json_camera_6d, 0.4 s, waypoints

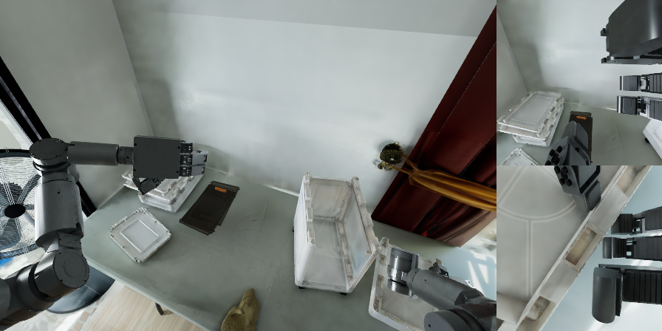R 638 450 784, -11 68 73, -87 -42 27, 21, tips -61 -73 131, -64 -106 129, -34 -105 113, -6 -90 64. L -199 -4 680, -21 6 98, 90 -38 22, 59, tips -58 78 133, -67 142 127, -47 171 130, -11 105 32. Base. Head 0 41. Camera 925, 0 -76 -65
{"right": {"position": [0.638, 0.450, 0.784], "rotation": [-0.485, 0.602, -0.635, -0.868, -0.419, 0.266], "gripper": 0.021, "thumb": [-0.061, -0.073, 0.131], "index": [-0.064, -0.106, 0.129], "middle": [-0.034, -0.105, 0.113], "ring": [-0.006, -0.090, 0.064]}, "left": {"position": [-0.199, -0.004, 0.680], "rotation": [-0.382, -0.924, -0.021, 0.900, -0.378, 0.220], "gripper": 0.059, "thumb": [-0.058, 0.078, 0.133], "index": [-0.067, 0.142, 0.127], "middle": [-0.047, 0.171, 0.130], "ring": [-0.011, 0.105, 0.032]}, "base": [0.000, 0.000, 0.000], "head": [0.000, 0.716]}

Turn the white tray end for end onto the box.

{"right": {"position": [0.662, 0.369, 0.711], "rotation": [-0.482, 0.599, -0.639, -0.870, -0.411, 0.272], "gripper": 0.000, "thumb": [-0.061, -0.073, 0.131], "index": [-0.064, -0.106, 0.129], "middle": [-0.034, -0.105, 0.113], "ring": [-0.006, -0.090, 0.064]}, "left": {"position": [-0.199, -0.002, 0.682], "rotation": [-0.384, -0.923, -0.023, 0.899, -0.380, 0.219], "gripper": 0.062, "thumb": [-0.058, 0.078, 0.132], "index": [-0.067, 0.141, 0.127], "middle": [-0.047, 0.171, 0.130], "ring": [-0.011, 0.105, 0.032]}, "base": [0.000, 0.000, -0.003], "head": [0.000, 0.717]}
